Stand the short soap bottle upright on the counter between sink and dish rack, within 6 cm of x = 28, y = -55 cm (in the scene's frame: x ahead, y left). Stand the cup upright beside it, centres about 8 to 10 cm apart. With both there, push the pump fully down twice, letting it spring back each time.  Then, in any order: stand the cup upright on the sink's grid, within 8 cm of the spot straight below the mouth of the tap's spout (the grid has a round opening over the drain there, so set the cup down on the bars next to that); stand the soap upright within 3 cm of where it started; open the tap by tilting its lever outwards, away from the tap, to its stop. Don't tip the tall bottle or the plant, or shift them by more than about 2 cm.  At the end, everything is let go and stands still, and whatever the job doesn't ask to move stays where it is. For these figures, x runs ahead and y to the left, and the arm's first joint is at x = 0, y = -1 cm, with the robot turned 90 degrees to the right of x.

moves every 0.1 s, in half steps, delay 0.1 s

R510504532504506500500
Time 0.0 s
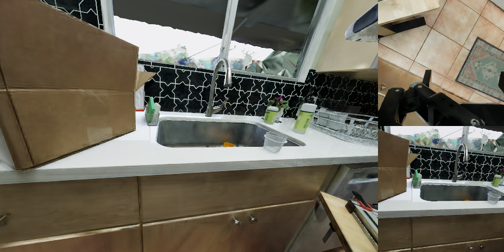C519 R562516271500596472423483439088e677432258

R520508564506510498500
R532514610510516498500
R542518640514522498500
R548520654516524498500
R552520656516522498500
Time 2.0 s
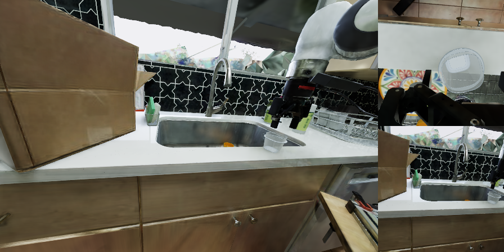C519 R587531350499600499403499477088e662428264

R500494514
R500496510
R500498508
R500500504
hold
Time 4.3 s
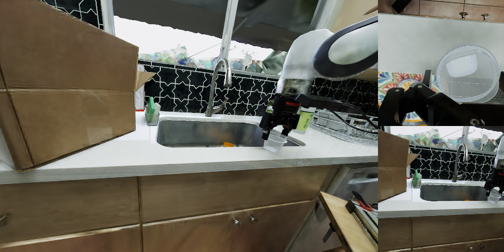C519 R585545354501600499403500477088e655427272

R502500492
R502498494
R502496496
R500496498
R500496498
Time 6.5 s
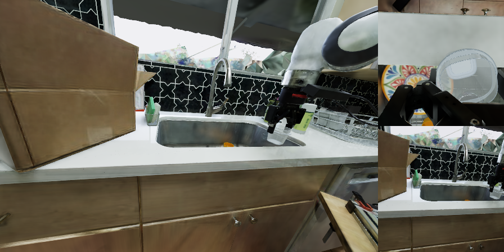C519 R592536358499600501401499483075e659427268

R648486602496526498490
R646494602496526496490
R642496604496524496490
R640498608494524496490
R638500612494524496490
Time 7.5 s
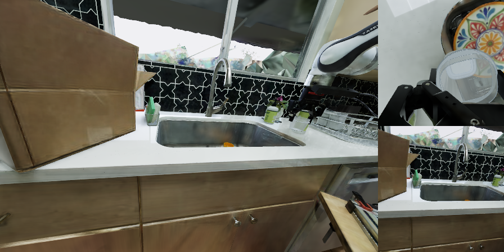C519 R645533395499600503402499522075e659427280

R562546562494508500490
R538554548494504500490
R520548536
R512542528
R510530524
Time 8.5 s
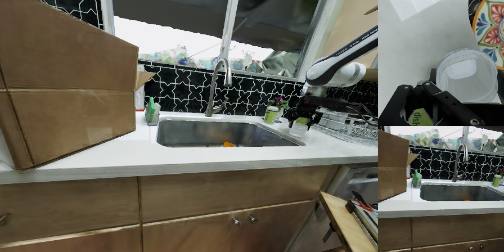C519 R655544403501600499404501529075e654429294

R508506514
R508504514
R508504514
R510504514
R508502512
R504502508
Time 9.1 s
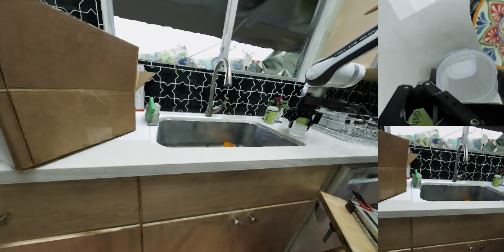C519 R656545404500600500404500528075e654430295

R500502502
hold
R498502496
R498502496
R498502496
R498502496
R498502496
R498502496
R498502496
R498502496
R498502496
R498502496
R498502496
R498502496
R498502496
R498502496
R498502496
R498502496500500500514
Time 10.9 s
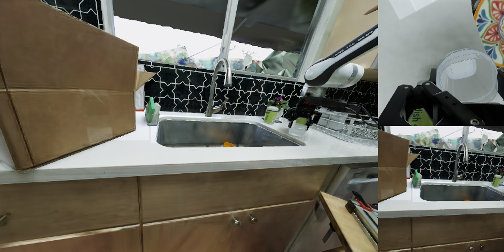C519 R656545405500600500404500528075e654430296

R498502496500500500513
R498500496500500500513
R500498500500500500507
R502460506
R502428510
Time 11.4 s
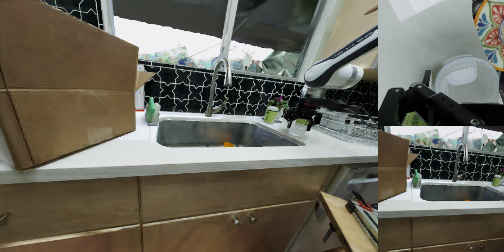C519 R656546404500600499404500527088e654430296

R502386528502514500500
R504356546502528500500
R504352574502546498500
R506364596502560498500
R508382612500568496500
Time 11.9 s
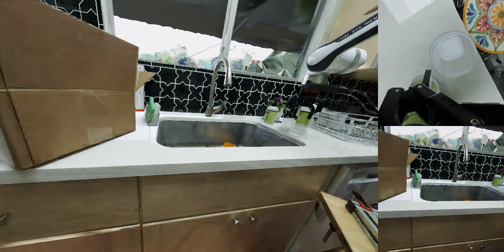C519 R655528410499600500409499541088e654430295

R508398626498572498500
R510416638496574496500
R512426646496574496500
R512444656496576496500
R512456662496576496500
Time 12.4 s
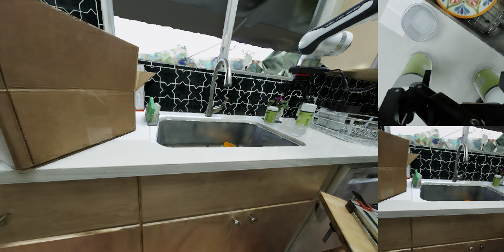C519 R654509429498600501436498577088e650436309

R512472664496572496500
R514482656498564494500
R512478634504546492500
R504452630512534490500
R492424616520528492500
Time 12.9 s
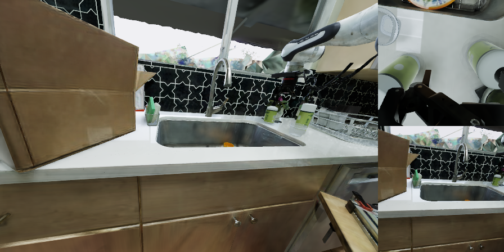C519 R656515449497600492473507596088e648454335

R490418592518520494500
R490410580522510494500
R488406562522502494500
R490420536516500496500
R498456518506502496500
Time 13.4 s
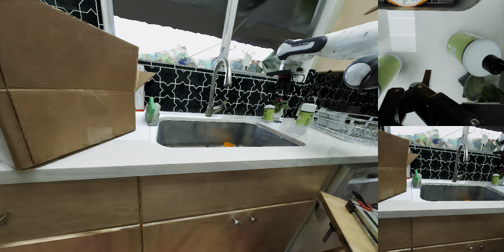C519 R655509460499600498482502598088e653472347

R506478518
R502480518
R494472514
R488464508
R486468502
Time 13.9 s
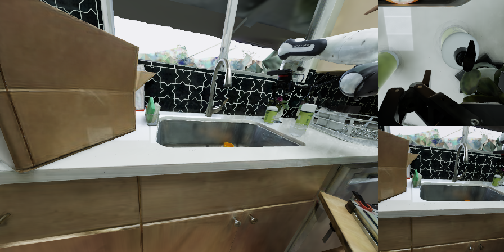C519 R657508462500600500484500599088e655477350

R492480498
R496492498
R498498496494500500500
R500498496494500500500
R500498496494500500500
R500498496494500500500
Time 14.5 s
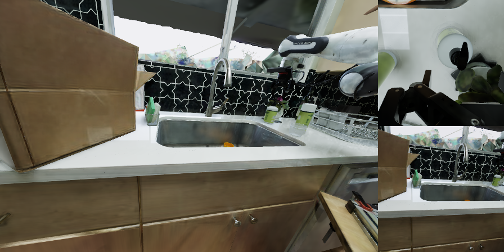C519 R655505462500600502483498599088e655477350

hold
hold
hold
R502498504
R502500506
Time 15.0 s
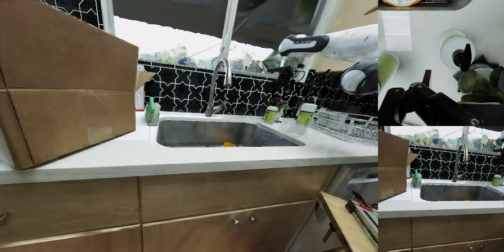C519 R655505461499600501483499599088e655475349

R502500508
R502500508
R502498508
R502498508
R502498508
R502500506
R502500506
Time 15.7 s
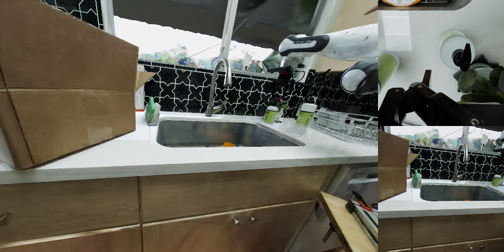C519 R655505461499600501484499599088e654475349

R502500504
R502500504
R500516502500512500460
R498526502500522498460
R496528500500522500463
R490538492498530502473
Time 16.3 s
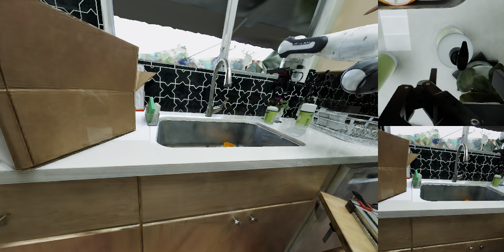C519 R656507463500600503488498599069e653474348

R486546482498536502484
R488550478496532504494
R488554476496522504500
R492544476496514502500
R494534480498510502500
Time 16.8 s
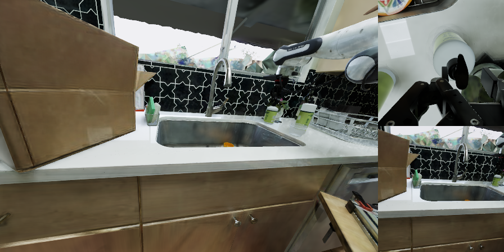C519 R654517464501600503502497600048e648467344

R494516482498506502500
R494504484498506502500
R494496486
R494494488
R494494490
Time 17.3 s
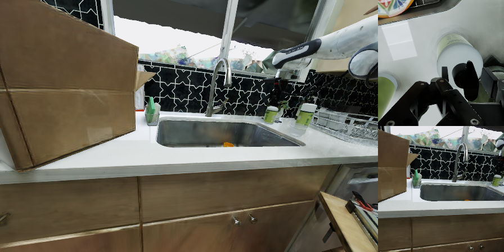C519 R654521463500600502504498600048e646464342

R494494492
R494496494
R496496496
hold
hold
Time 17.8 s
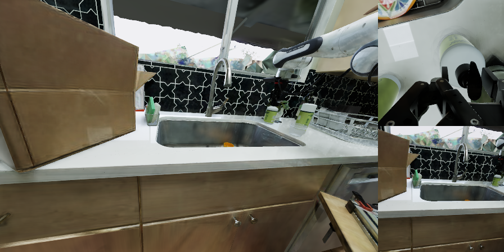C519 R654520461500600501506499600048e646463341

hold
hold
hold
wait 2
R502500500500500500460
R502500496500500500460
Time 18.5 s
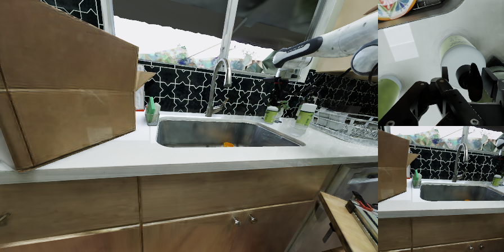C519 R653520461500600501506499600047e646462341

R502500496500500500460
R502500496500500500464
R500500496500500500473
R500500496500500500474
R500500496500500500474
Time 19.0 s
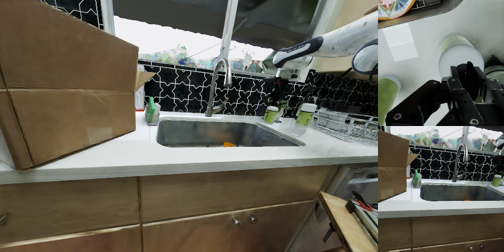C519 R654520461500600502506498600026e646462341

R500500496
R500500496
hold
hold
hold
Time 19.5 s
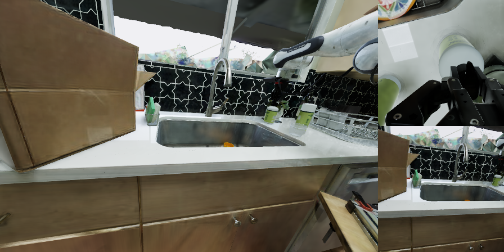C519 R654520461500600502506498600026e646461340

hold
hold
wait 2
R502478484
R506456466
R510456432
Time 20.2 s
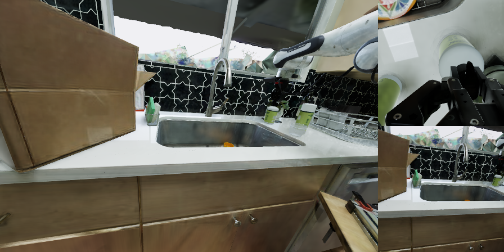C519 R654520460500600502506498600026e645460339

R514458404
R514468382
R514478368
R510486368502496506490
R510492376502496506490
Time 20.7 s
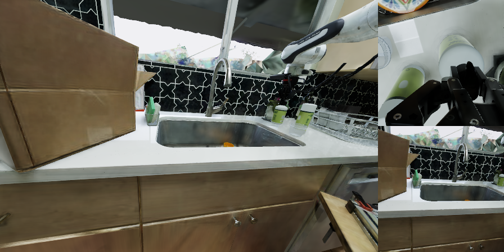C519 R657516445503600500507499600026e644446325

R508502402504498506490
R506508428504498504490
R504512456506500504490
R504512478506500502490
R506506496506502500490
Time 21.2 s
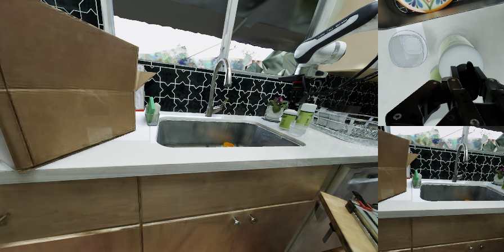C519 R658520428500600499505501600026e648436310

R506498504506502500490
R506500506
R506502508
R506502508
R506502508
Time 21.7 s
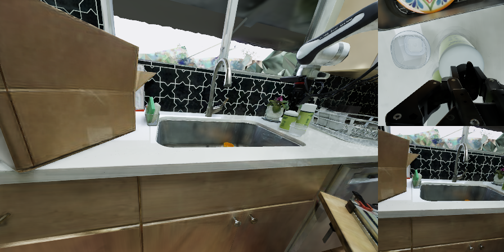C519 R659520427499600501505500600026e649434308

R506502510
R506502510
R506502510
R506502510
R506502510
R506502510
R504502510
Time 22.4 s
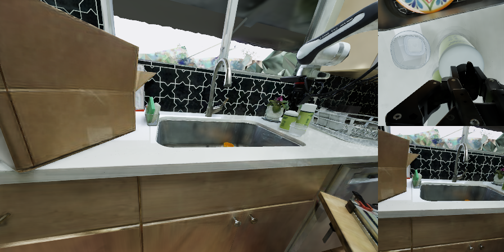C519 R659520427499600501505499600026e649434307

R504502508
R502502508
R502502508
R502502506
R502502506
R502502506
R500502504500500498514
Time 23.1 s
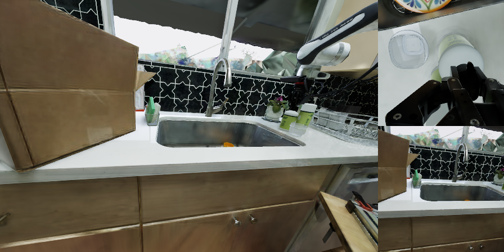C519 R659520427499600502506498600026e649434308

R500502504500500498514
R500500504500500498514
R500498502500500500507
R498458498
R496422498498500500500
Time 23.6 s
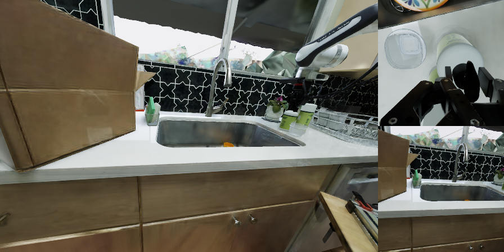C519 R660522428500600502506498600040e648435309

R496400494
R496392488
R496418486
R498448484
R500472482
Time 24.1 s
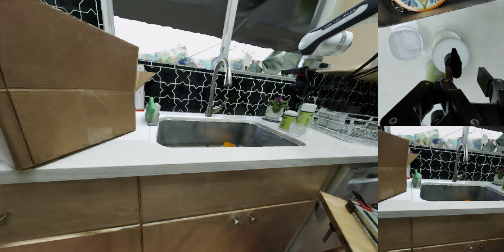C519 R659508430501600503506497600039e649435308

R500484480494500500500
R500486480494500500500
R498486482
R498486486
R498490490
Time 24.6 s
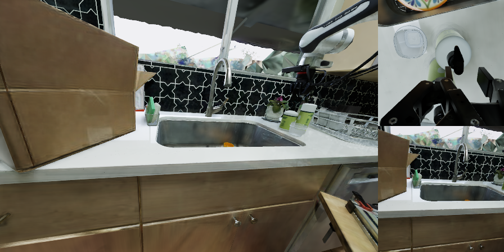C519 R659507429501600501506499600039e649435308

R498494492
R498496494
hold
hold
hold
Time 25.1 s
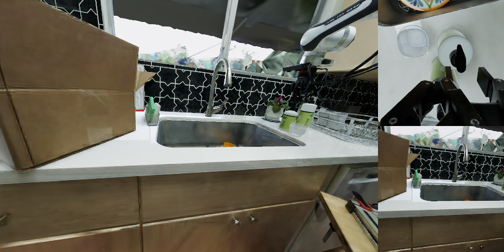C519 R660505428501600500506500600039e649434308

hold
hold
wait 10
R500500502500500500460
R498500500500500500460
R498502500500500500463
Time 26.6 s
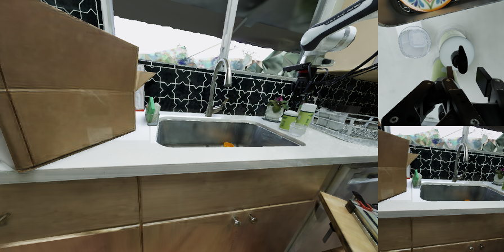C519 R659506427501600500506500600031e649434307

R498504500500500500474
R500514500500500500484
R500524500502500500493
R500536502
R500542502
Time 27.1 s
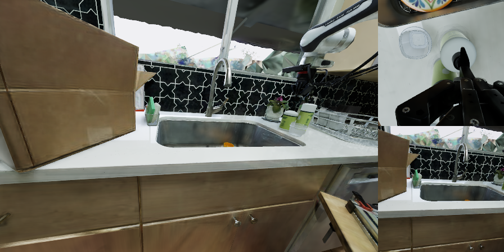C519 R659508427501600500506500600000e649434307

R500532502
R500536500
R500542498
R500546498
R500542498
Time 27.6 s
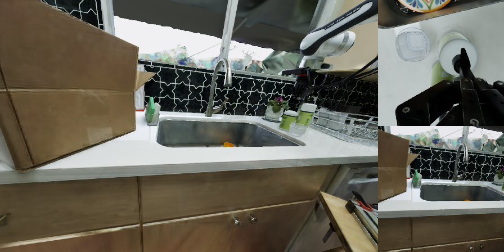C519 R659511427500600501506499600000e649434306

R500540498
R500544496
R500550496
R500556496
R500558496
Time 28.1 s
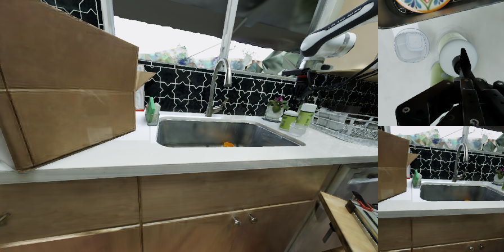C519 R659511427500600503506497600000e650433305

R500558496494500496500
R500558496494500496500
R500558496494500496500
R500558496494500498500
R500558496494500498500
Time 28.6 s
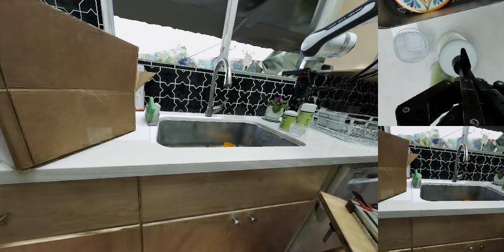C519 R659511427500600503506497600000e650433305

R500558496494500498500
R500558496494500498500
R500558496492500498500
R500534498492500498500
R500510500492500498500
R500488502492500498500
R500466502492500498500
R500462504494500498500
R502464504494500498500
R502484504
R502496506
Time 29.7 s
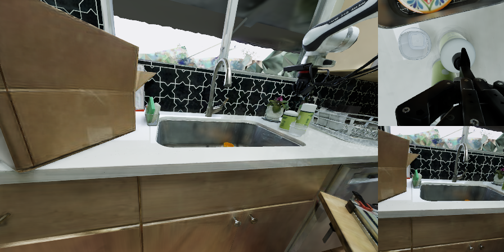C519 R658506426500600502505498600000e650433305

R504514508
R504526508
R504540508
R504548508
R504540510
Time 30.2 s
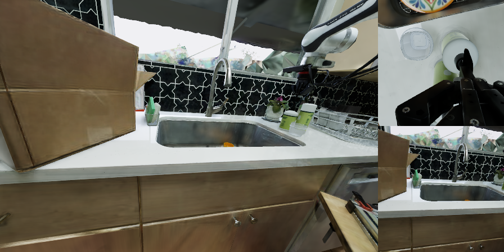C519 R659508426500600500505500600000e650433305

R502540510
R502544510
R502548508
R502544508
R502544508
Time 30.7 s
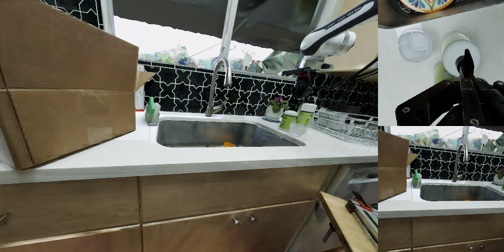C519 R659511426500600501505499600000e650433306

R502544506
R502550506
R502556504
R502558504
R502558504
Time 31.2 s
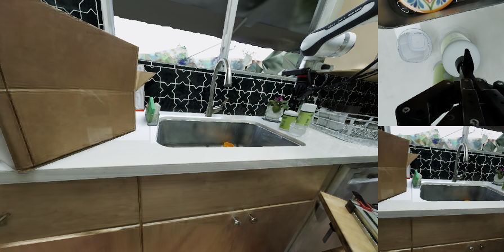C519 R659511426500600502505498600000e650433305

R502558504
R502558504
R502558504
R502558504
R502558504
R502558504
R502558504
R502528506
R502498510
R502478510
R502458510
R502466510
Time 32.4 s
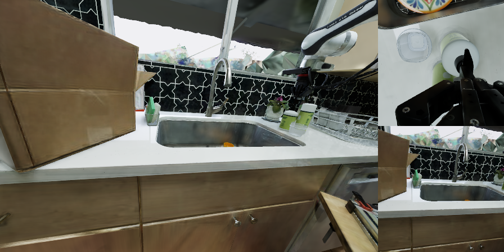C519 R658509426500600502505498600000e650433305

R504480508
R504494508
R506500508
R506500508
R506500508
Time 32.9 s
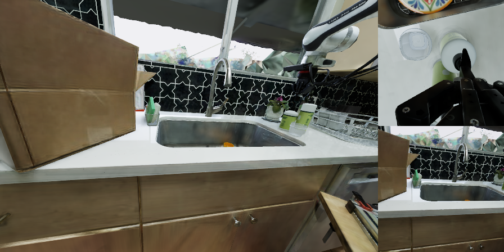C519 R658506426500600502505498600000e650433305

R504500510
R504500510
R502500508
hold
hold
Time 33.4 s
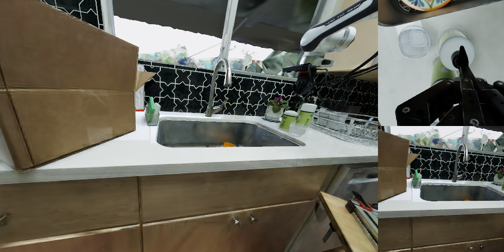C519 R659506427501600500506500600000e649434307

R496498498
R496498496
R496500496
R494500496
R494500496
R496500496
R496500496
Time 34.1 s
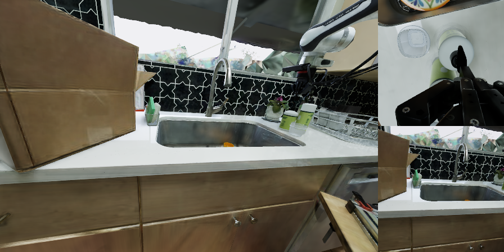C519 R659506428501600500506500600000e649434308

R498500496
R498500496
R498500496
R500500496
R500500496
R500500496
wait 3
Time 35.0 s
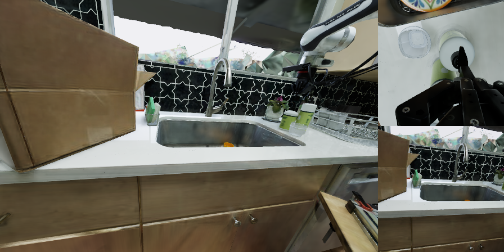C519 R659506427501600500505500600000e649434307

hold
hold
hold
R500500502502500498540
R500500502502500498540
R500500502502502498540
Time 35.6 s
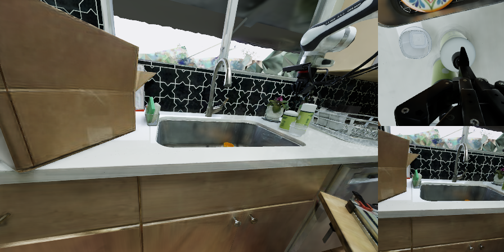C519 R659506427500600500505500600007e649434307

R502498504502502498536
R504526504502502498526
R504554502500502500517
R502572500500502500507
R500580500
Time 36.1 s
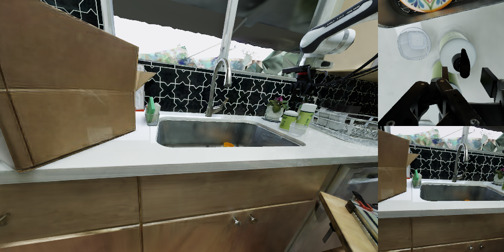C519 R659510427500600500505500600048e649434307

R498566502
R496550504
R496530508
R496516510
R496508510
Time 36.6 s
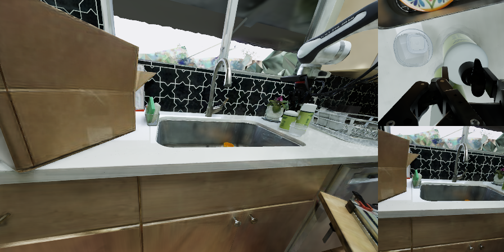C519 R659519426501600500506500600048e649434307

R496506510
R496506510
R498506510
R498506508
R500504508
